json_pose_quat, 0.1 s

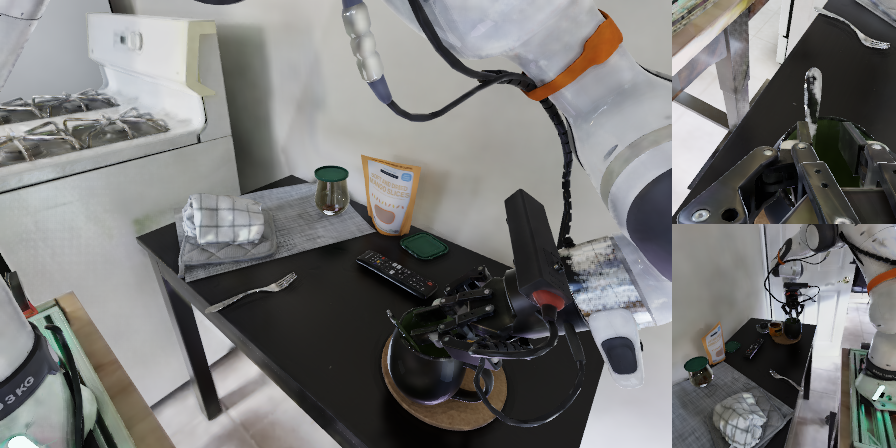R 392 -286 133, -33 73 -60, 88 47 8, 24. Camera 88 -417 480, 62 58 -53, 69 -72 1
{"arm": {"position": [0.392, -0.286, 0.133], "rotation": [0.361, -0.444, -0.777, -0.261], "gripper": 0.024}}

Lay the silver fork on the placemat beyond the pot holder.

{"arm": {"position": [0.407, -0.315, 0.183], "rotation": [0.336, -0.430, -0.801, -0.246]}}
